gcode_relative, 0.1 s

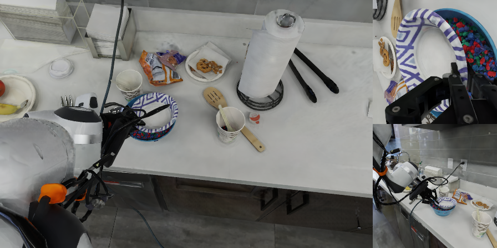R 571 -47 75, 40 -59 -70, -53 48 -70, 12. Camera 167 -207 873, 46 2 -89, 2 -100 -1

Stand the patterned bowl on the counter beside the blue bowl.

G91 G1 X0.3 Y0.4 Z10.0 A0.0 B0.0 C0.0 S12.7
